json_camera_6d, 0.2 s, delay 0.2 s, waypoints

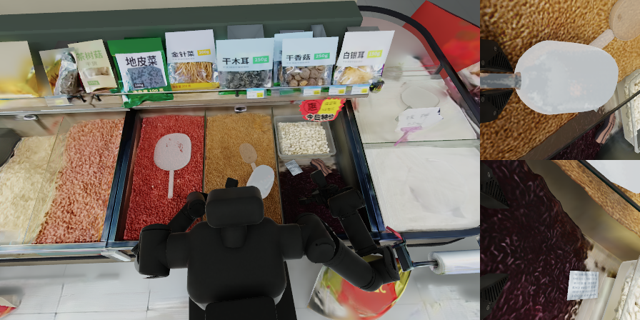R 333 182 1367, -31 14 94, 84 -42 34, 84. L 49 199 1330, 52 6 85, 82 26 -51, 24. Camera 1281, -1 -52 -85
{"right": {"position": [0.333, 0.182, 1.367], "rotation": [-0.447, -0.895, -0.013, 0.839, -0.424, 0.340], "gripper": 0.084}, "left": {"position": [0.049, 0.199, 1.330], "rotation": [0.252, -0.964, -0.089, 0.817, 0.261, -0.515], "gripper": 0.024}}

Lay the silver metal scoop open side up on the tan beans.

{"right": {"position": [0.333, 0.180, 1.360], "rotation": [-0.445, -0.895, -0.015, 0.840, -0.423, 0.340], "gripper": 0.085}, "left": {"position": [0.048, 0.195, 1.325], "rotation": [0.251, -0.964, -0.089, 0.818, 0.261, -0.512], "gripper": 0.000}}
